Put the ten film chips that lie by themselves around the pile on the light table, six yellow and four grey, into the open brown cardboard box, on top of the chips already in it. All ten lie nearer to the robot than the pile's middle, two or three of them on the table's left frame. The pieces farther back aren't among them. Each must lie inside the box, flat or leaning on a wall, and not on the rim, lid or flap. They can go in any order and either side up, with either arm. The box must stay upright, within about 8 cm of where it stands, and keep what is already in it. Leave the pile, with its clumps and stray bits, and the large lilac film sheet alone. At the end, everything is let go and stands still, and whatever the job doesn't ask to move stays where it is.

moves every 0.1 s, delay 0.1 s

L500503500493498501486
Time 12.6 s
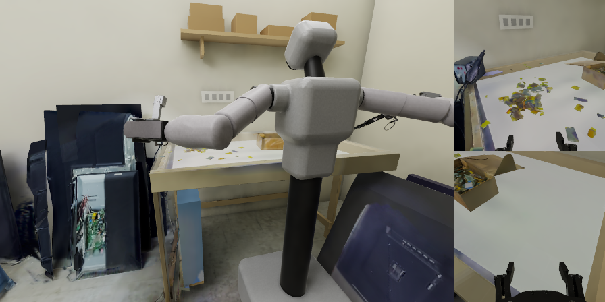C515 R700543537446558560574500567071e705512424 L443545478527528592596498472070e495518372

L500507500487497503486
L501509499481496504491
L501511499477495504500
L502510500474495506500
L502511500473495506500e489488505
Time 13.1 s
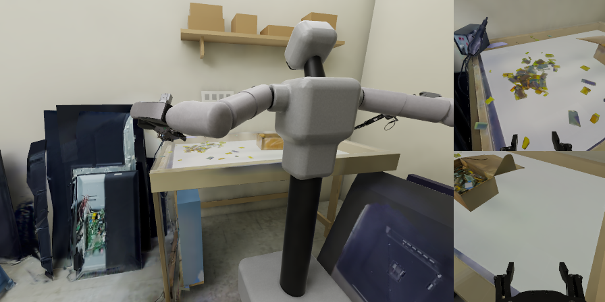C515 R700543537446558560574500567071e705512424 L442551477515561578599496484057e493510372

L503511500474495505500e485495510
L502507504477495505500
L502506503480497505500
L503506502484498504500
L501504501491499502500e490504510
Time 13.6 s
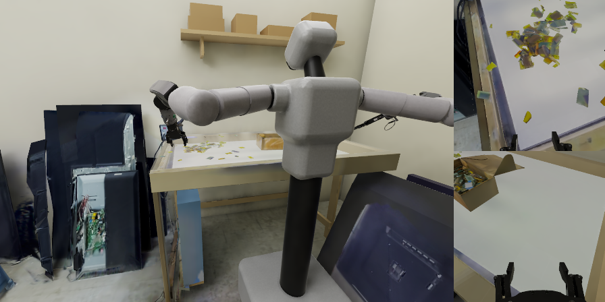C515 R700543537446558560574500567071e705512424 L442556476503588548600499495057e486504376

L501501502e496509505
L501498503
hold
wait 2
L501501501e500502500
L503502503501500499500e500503501
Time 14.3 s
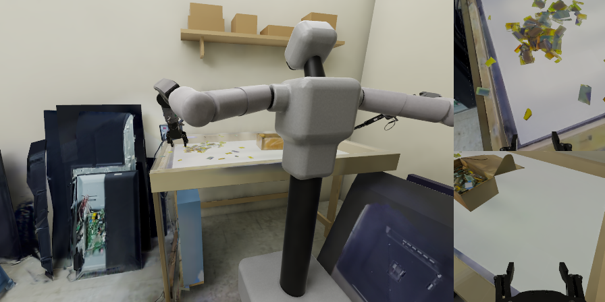C515 R700543537446558560574500567071e705512424 L442556476503589545600500494057e484506378

L507504507502502498500e499505502
L510506510502503498500e498507504
L514507513502503497500e496510505
L517508517503504496500e495512507
L520508520503506495500e494513509
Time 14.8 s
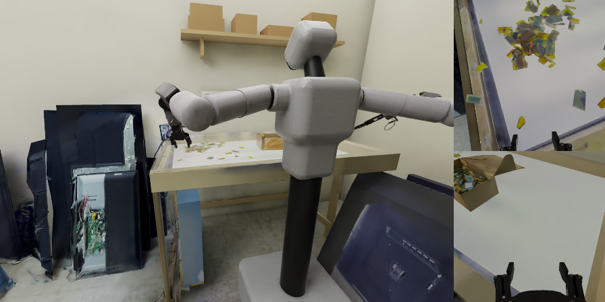C515 R700543537446558560574500567071e705512424 L447559482509587548599495490057e482510380

L523508523504507495500e494514511
L526508525504507495500e494515512
L529507527504508495500e493516514
L532505530505509495500e492516516
L535504531505510495500e491515518
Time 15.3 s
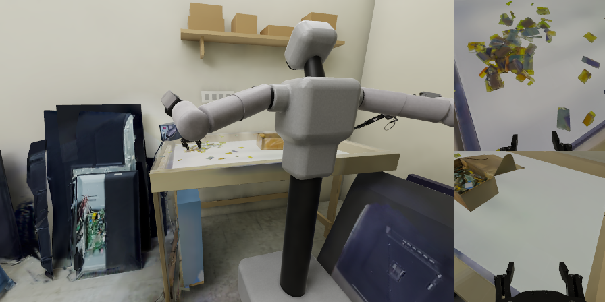C515 R700543537446558560574500567071e705512424 L461564494524582552596487477057e479517387

L537502531505511495500e491514520
L539499531505512496500e490513522
L540497530504513497500e490511524
L541496529504514497500e489508525
L540494527504513498500e489506525
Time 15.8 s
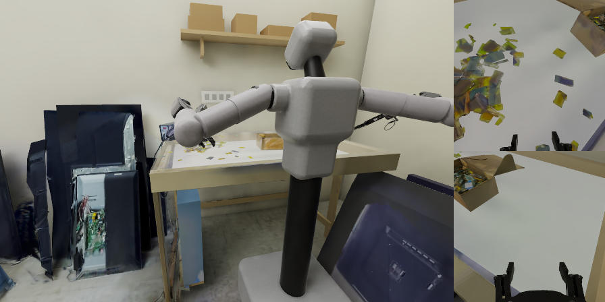C515 R700543537446558560574500567071e705512424 L481564510541576550588482456057e474523398

L539493524504513499500e490503525
L538492522504514500500e490501526
L536492519503514501500e490498526
L533492516502513502500e490495525
L530492513502512503500e490492523
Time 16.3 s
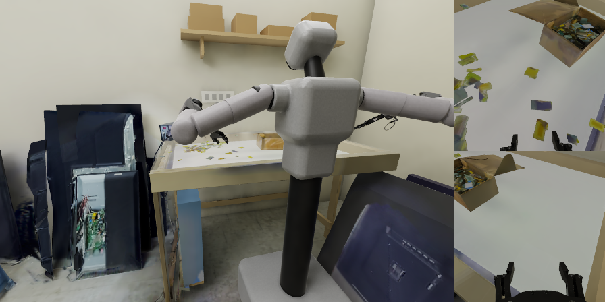C515 R700543537446558560574500567071e705512424 L499561520552574543575485436057e469522410

L527492510502512504500e491489521
L522493507502511505500e492487519
L518494505501510506500e492485517
L513496503501509506500e493484515
L509496502501508506500e494483512
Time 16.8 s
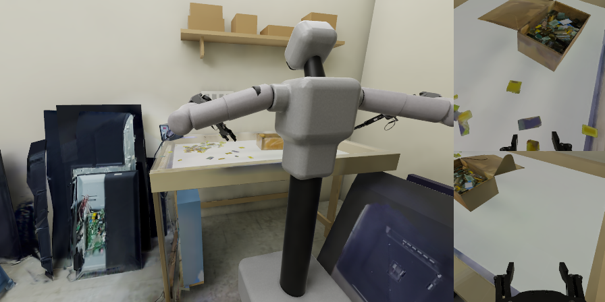C515 R700543537446558560574500567071e705512424 L510559523552578534563492423057e465516419

L505497500500507506500e495482510
L501497498500506506500e496482507
L497497497499504506500e497483504
L495498496499503506500e497483501
L493498495500502505500e498484499
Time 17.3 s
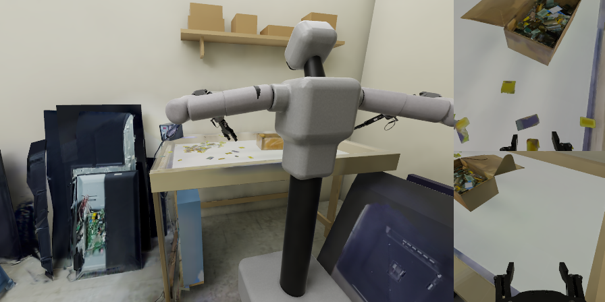C515 R700543537446558560574500567071e705512424 L510559522547584528556496417057e463508422

L491498495500502505500e499485496
L490500494499501505500e499487496
L490499494499500504500e500488494
L490499494e500490493
L490499494500500502500e501491491
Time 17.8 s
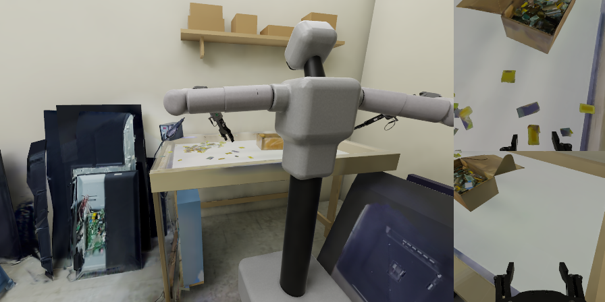C515 R700543537446558560574500567071e705512424 L505559519541587526555499417057e462502420

L490499493e501493491
L491499494500499501500e501494491
L492500494e501496492
L494500494500499501500e501497492
L495501494500498500500e501497493
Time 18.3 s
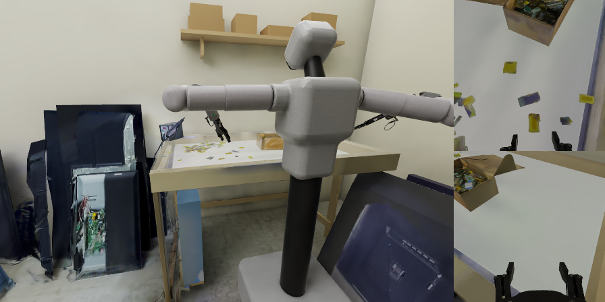C515 R700543537446558560574500567071e705512424 L500559515539588527557500418057e463499416

L496501495e501498494
L496501496e501499495
L498501497e501500496
L498501497500499500500e501501497
L499501498e501501497
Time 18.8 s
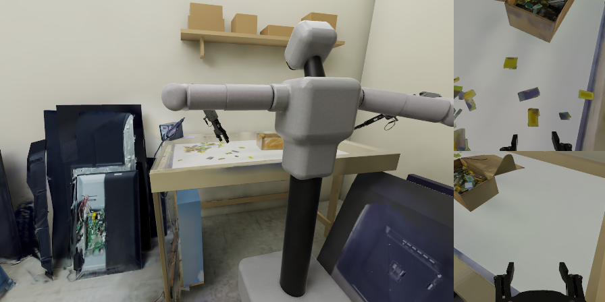C515 R700543537446558560574500567071e705512424 L498559514538588528559500419057e464498414

Le500502499
Le500502500
hold
hold
hold
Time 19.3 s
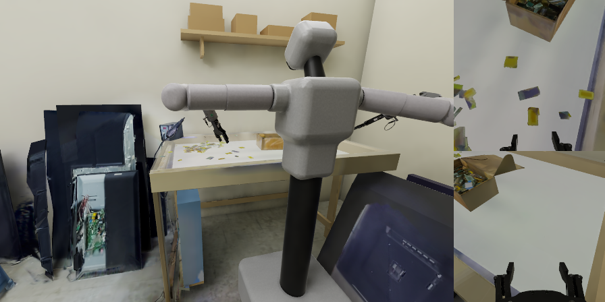C515 R700543537446558560574500567071e705512424 L498559513538588528559500419057e464498413

hold
hold
hold
L503507502500501500489
L505515504500502500489
L510525506499504499494
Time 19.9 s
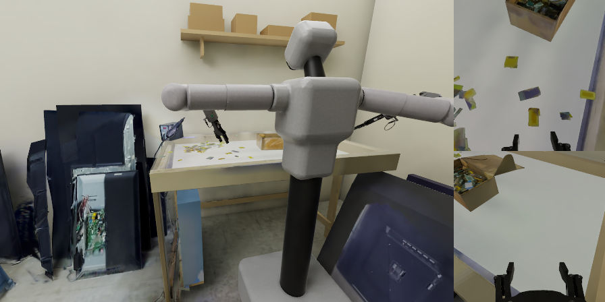C515 R700543537446558560574500567071e705512424 L499562514538588528558501419047e463499415

L512531508499505499500
L513531507499504499500
L512527505
L509520504499502500500
L508516503
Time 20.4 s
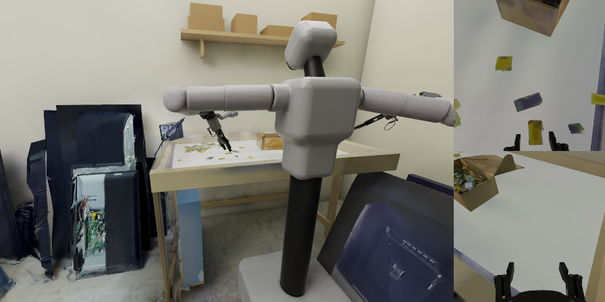C515 R700543537446558560574500567071e705512424 L504575518540588525554500416047e462501421

L505511502
L504508500
L502504501
L502502500
hold
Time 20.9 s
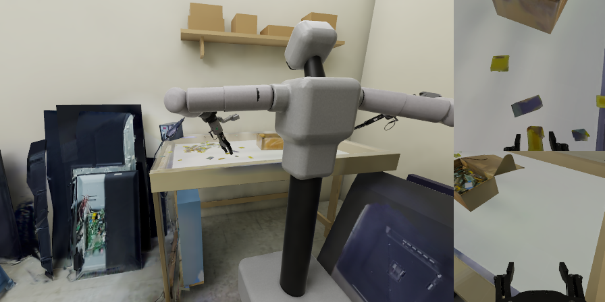C515 R700543537446558560574500567071e705512424 L505578519540588525553500415047e462502423

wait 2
L501502500
L501502500
L501502499
L500502499
L500502499
L500502499
L500502499
L500502499
L500502499
L500502499
L500502499
L500502499
L500502499
L500502499
L500502499499500500494
L500502499499500500494
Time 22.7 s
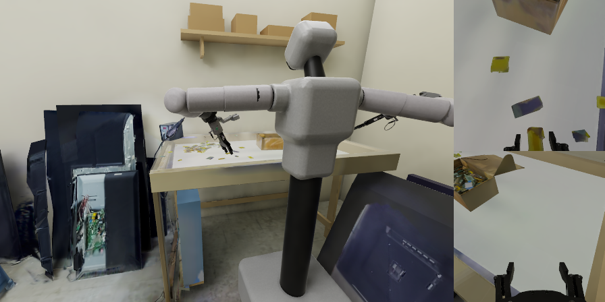C515 R700543537446558560574500567071e705512424 L505578519540588525553500415045e462502424

L500502499500500500488
L501502498500500500488
L500501498499500500488
L499499498499500500488
L500499499499500500488
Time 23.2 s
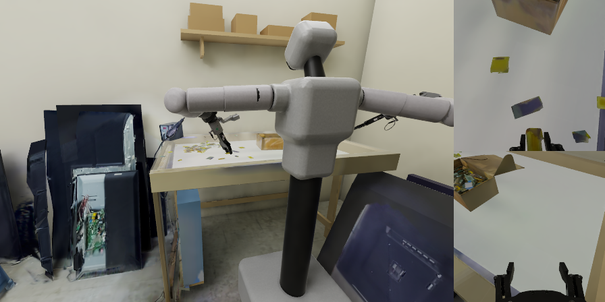C515 R700543537446558560574500567071e705512424 L505578519540588525553500415029e462502424

L500499500500500500488
L500499500500500500494
L500499500500500500494
L507490504501500499472
L514482508501501498472
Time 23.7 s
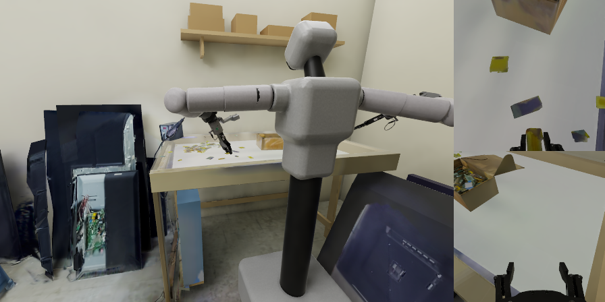C515 R700543537446558560574500567071e705512424 L506578519541588524553498415028e462502426

L526473517503503497473
L533470522503503497490
L541468525503505497490
L546467527504505496490
L550467528504505496490
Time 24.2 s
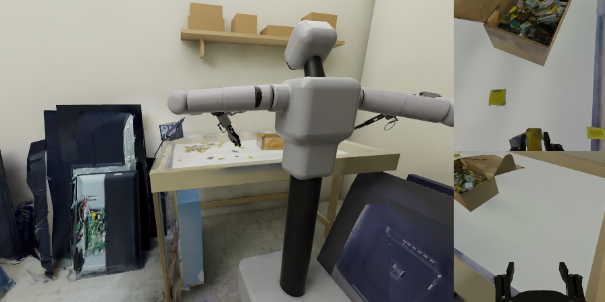C515 R700543537446558560574500567071e705512424 L524565528547585523548497412028e463503437

L551468528504505497490
L554470528504506497490
L554473528504505497490
L551479527503504498490
L549483524503504498490
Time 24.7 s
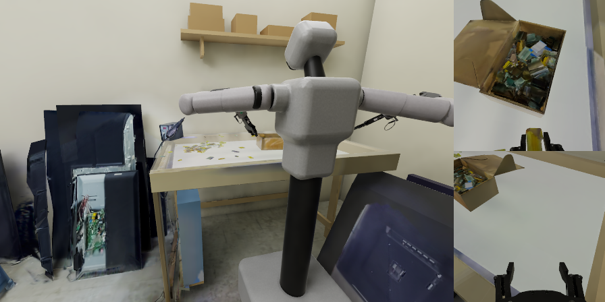C515 R700543537446558560574500567071e705512424 L550554540553582522541498409028e468505458

L544491522502503499490
L539499520e521498533
L529508518e517499525
L520516515501500501490
L511519511500499501490
